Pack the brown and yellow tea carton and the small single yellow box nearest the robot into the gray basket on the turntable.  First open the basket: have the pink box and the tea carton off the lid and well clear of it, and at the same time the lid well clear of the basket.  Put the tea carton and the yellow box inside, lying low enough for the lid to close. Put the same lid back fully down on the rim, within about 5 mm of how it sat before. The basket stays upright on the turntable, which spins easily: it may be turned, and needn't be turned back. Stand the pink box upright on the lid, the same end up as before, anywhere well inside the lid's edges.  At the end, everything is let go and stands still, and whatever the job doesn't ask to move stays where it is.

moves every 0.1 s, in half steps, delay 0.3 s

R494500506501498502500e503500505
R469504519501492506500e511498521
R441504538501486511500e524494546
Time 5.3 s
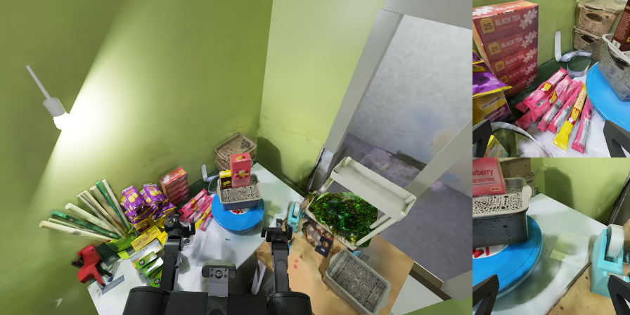C547 R550768388504536593600499496099e558779272 L434766392503534594600499498099e420779276

R416512556498480510500e537488571
R404522562494476510500e546482587
R398540560490474507500e550474595
R408556553486478503500e553464601
R426576544480482497500e553456601
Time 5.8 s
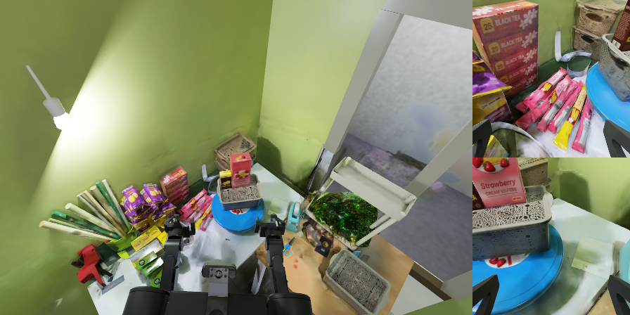C547 R539768396492535594599509505099e563777281 L434766392503534594600499498099e420779276

R451590535478488489500e551450597
R483598527475494484500e548444590
R511600521477498478500e544444579
R537590519480504475500e537446566
R549580512481506476500e531452554
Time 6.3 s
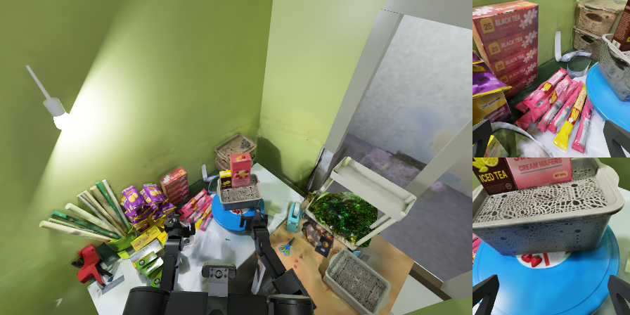C547 R520781407478545586597516516099e575768304 L434766392503534594600499498099e420779276

R548558509487506480500e522462538
R539538504492504484500e514476522
R519520501496500493500e507488510
R507510501
R507508501
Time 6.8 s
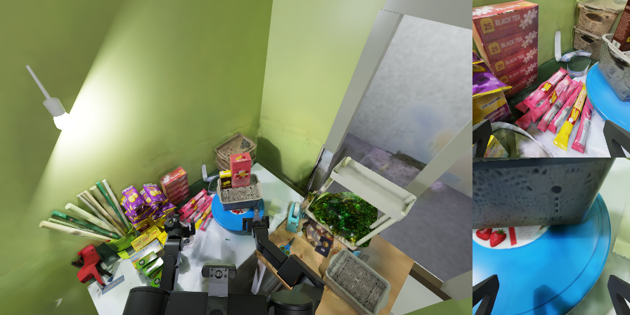C547 R527798411490560580599503511099e582757318 L434766392503534594600499498099e420779276

R507506501
R507506501
R507506501
R507504501
R504502500
hold
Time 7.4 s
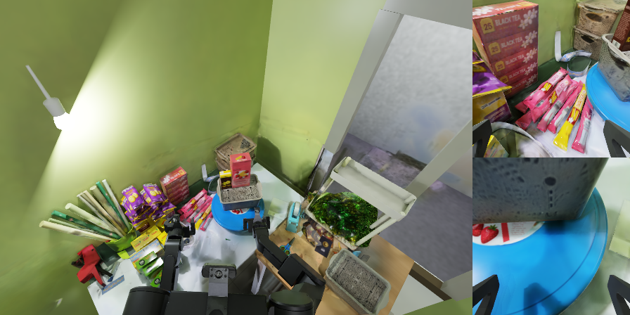C547 R528799411491561579599501511099e583756319 L434766392503534594600499498099e420779276

hold
R500504500499500498460
R500508500499500498460
R498510501500500500460
R498512501500500500460
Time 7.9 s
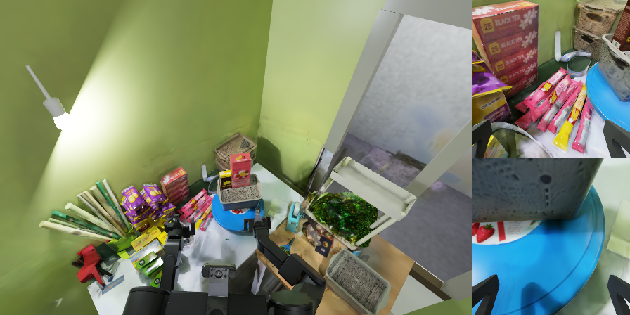C547 R528799411491561579599501511092e583756319 L434766392503534594600499498099e420779276

R495516498498500501460
R494518497498500501467
R491518496499500503486
R488520495
R486518494
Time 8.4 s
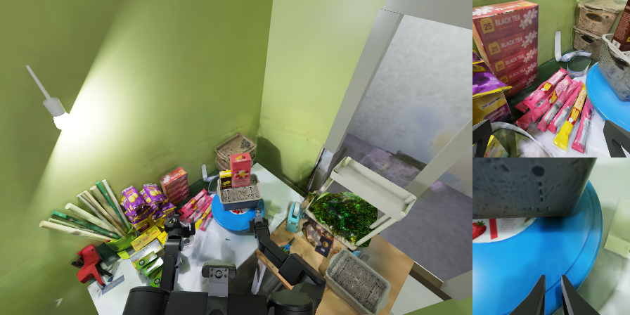C547 R530802411492561579599499510007e583756319 L434766392503534594600499498099e420779276

R485516492
R485512492
R484512491
R484510491
R484510491
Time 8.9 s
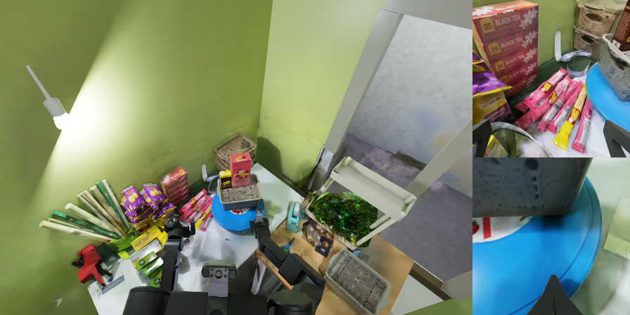C547 R531803412492560579599499510000e582756319 L434766392503534594600499498099e420779276

R484510491
R484510491
R486510491
R494508494
hold
hold
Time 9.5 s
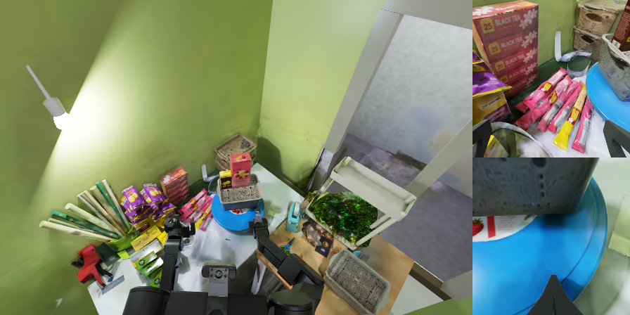C547 R529804412492561579599500511000e582757319 L434766392503534594600499498099e420779276

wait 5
R498502496
R495504496
R487508489
R480510483499500498500
R468514474499500498500
R454516465498500501500
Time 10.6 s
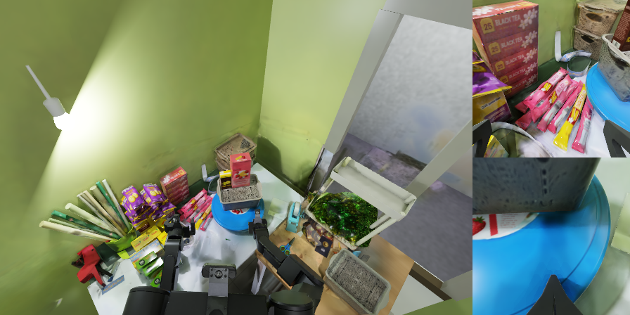C547 R529804412492560579599501510000e581757319 L434766392503534594600499498099e420779276

R439518458
R427518457496498500500
R414518457
R403518458495498503500
R404518465
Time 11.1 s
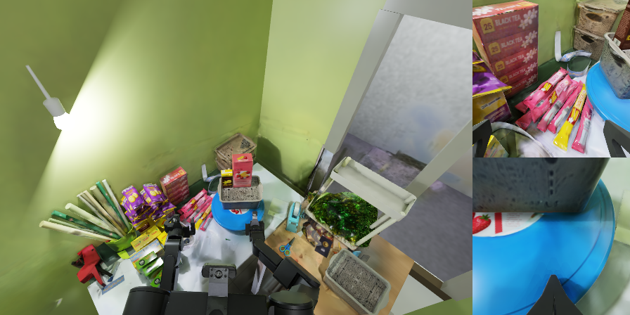C547 R525804408497559581600499504000e576760318 L434766392503534594600499498099e420779276

R409520473496500500500
R450522483
R461526496495502496500
R461526503496506493500
R471528504496506493500
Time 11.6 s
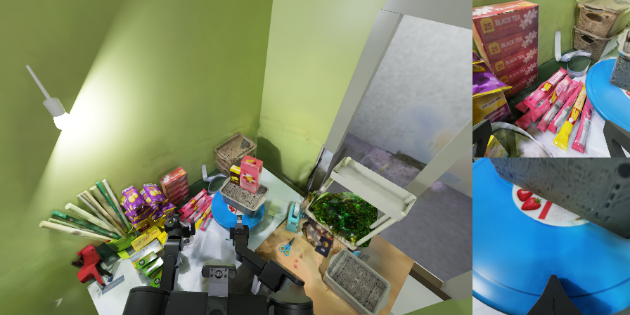C547 R503804403495559581600503504000e562765320 L434766392503534594600499498099e420779276

R463526511494504494500
R470526516494504492500
R480528513494504492500
R488528515494504492500
R490528515494504492500
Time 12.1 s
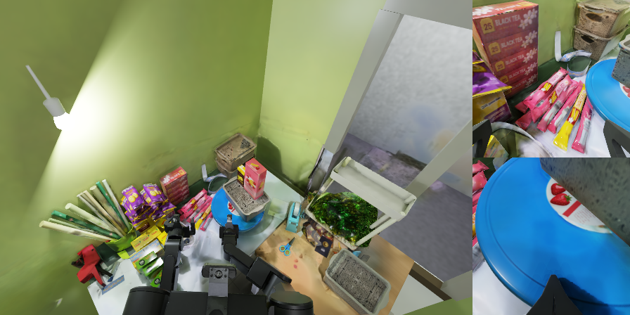C547 R490804405497558581600504501000e549766323 L434766392503534594600499498099e420779276

R491530518494506492500
R503532510493506495500
R507532505493504495500
R507532505493504495500
R510532506492504493500
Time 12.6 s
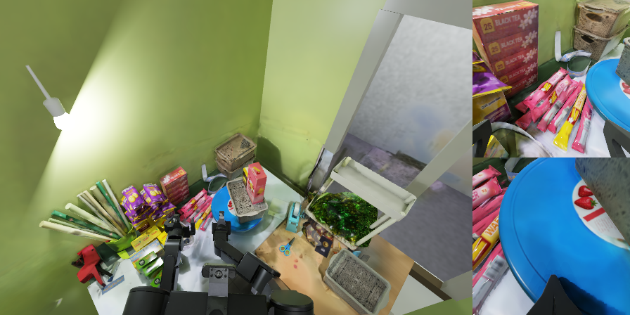C547 R481804410499558582600503499000e538764327 L434766392503534594600499498099e420779276

R512532505490504494500e493488517
R511532503491504496500e495488516
R513532502494502492500
R513534502494504492500
R515532499492502493500
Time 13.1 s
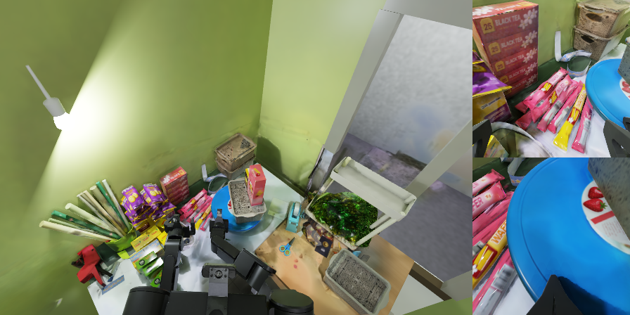C547 R478804413500558581600504497000e534762330 L434766392503534594600499498099e420779276

R520532496492502493500
R520532491493502495500
R520534491493502495500
R522534491493502495500
R500500500500500500500
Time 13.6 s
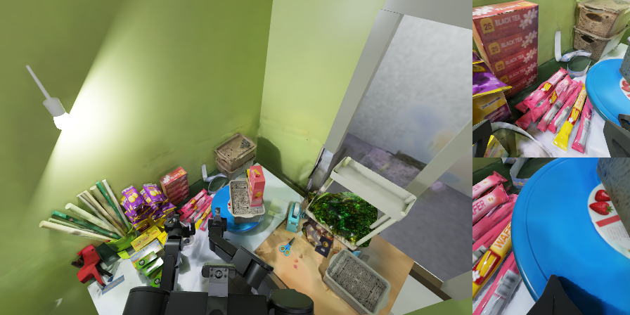C547 R476804415501558582600502497000e532760332 L434766392503534594600499498099e420779276

hold
hold
R504502500
R504502500
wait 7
R500488500 L498500492496506502479
R496474502 L495500482490512503479
R488446502 L485492472488520507489
R483420507504496500500 L476486463487524509500
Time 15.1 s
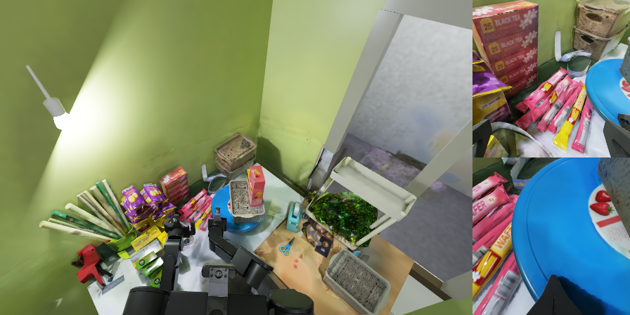C547 R476804415501558582600502497000e531760332 L434766392503535594600498497094e419779276

R483394507510496502500 L470490457484524513500
R492374515514498501500 L474490455483526511500
R512378496519496501500 L478488455481528512500
R525392475521494500500e562472533 L474490455482528514500
R546396458521492498500e583470529 L476488459483528511500
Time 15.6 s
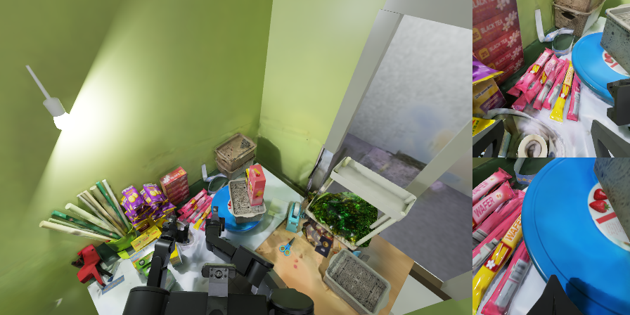C547 R474796410503563577600502495000e533758335 L433766385521549585597500476077e405774274

R554384456523492497500 L475494457481528512500
R555370459527490504500 L476498463482528514500
R557374463527486504500 L477504465483528516500
R574380472526486502500e603468502 L477514469483528516500
R581386478526486502500e608480481 L477522474483526518500
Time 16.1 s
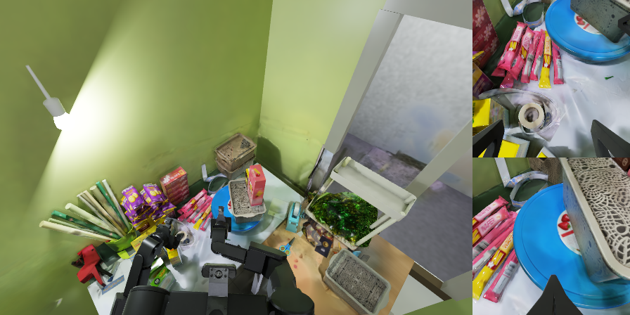C547 R485776401504555583600499496000e548752340 L429765374538565566587500451077e385764274

R593398480522492507500 L475534479482526521500
R593406480520490503500 L481534481483528518500e442436526
R596400494521488505500e616476450 L479532486485528519500e443432533
R599400504519488506500e616472441 L474532484484528522500
R597414508517496507500 L478530484483526518500
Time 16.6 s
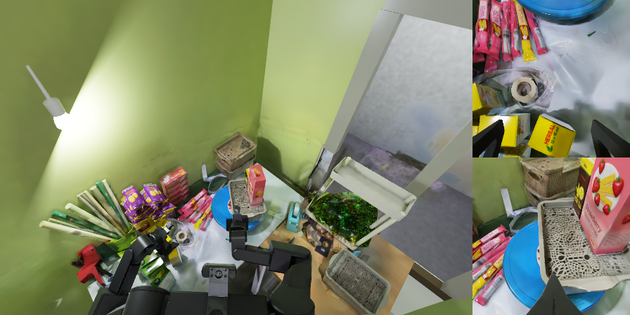C547 R504753395496540592600499505000e572744339 L426769365543578545571502429077e372752276

R583428511514494501500 L479530486484526517500
R561438513513494502500 L479524491488522515500e470448536
R556448511510498502500 L482522491489516513500e473450535
R540460506508498502500 L482516491491514514500
R532464506508498502500 L487512498493510508500
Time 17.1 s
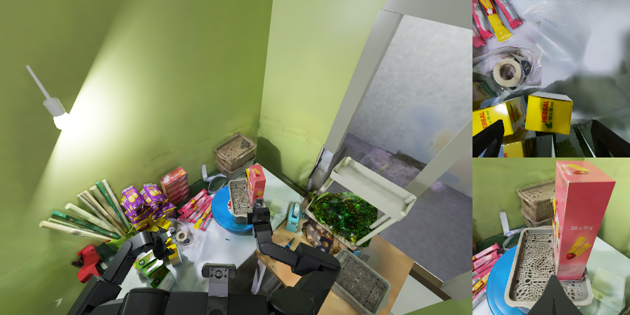C547 R524737398488530595599500513000e595737328 L423776360539589524549502413077e363740284

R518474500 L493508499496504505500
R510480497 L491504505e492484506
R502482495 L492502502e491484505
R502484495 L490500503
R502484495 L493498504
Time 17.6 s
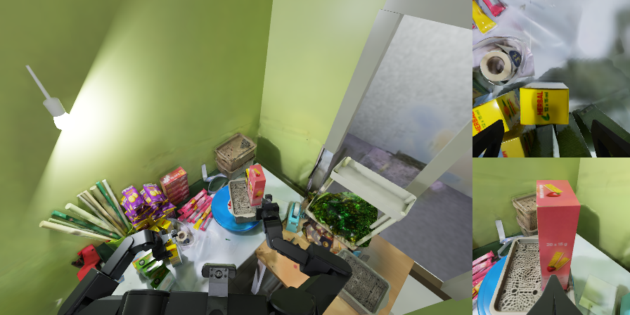C547 R532732400486528595599501514000e602733323 L422779358535592515540500408077e359734288

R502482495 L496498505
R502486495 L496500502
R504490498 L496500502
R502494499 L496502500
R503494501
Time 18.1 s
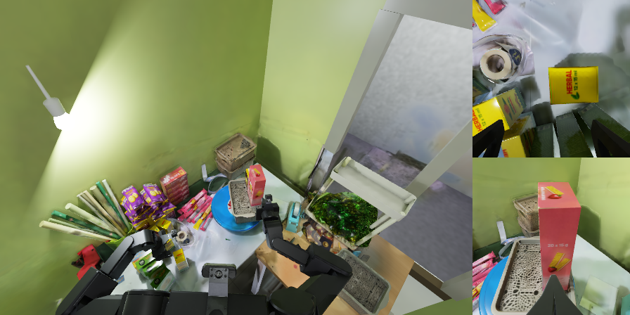C547 R532731400485527595599501515000e602733323 L421779358534593515540500408077e359732289

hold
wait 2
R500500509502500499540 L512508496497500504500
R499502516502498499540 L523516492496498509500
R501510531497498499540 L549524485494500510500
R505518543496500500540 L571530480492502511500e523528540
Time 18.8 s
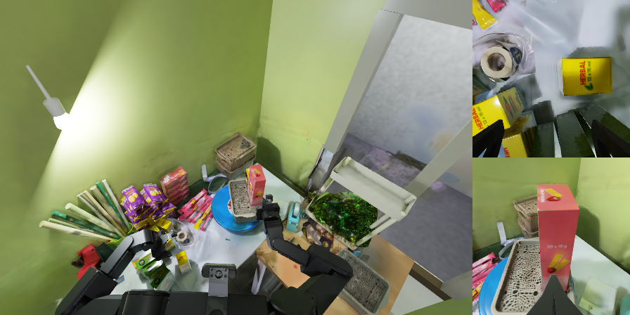C547 R532730399485526595599501515004e602733323 L420779358533593515541500409077e359732290

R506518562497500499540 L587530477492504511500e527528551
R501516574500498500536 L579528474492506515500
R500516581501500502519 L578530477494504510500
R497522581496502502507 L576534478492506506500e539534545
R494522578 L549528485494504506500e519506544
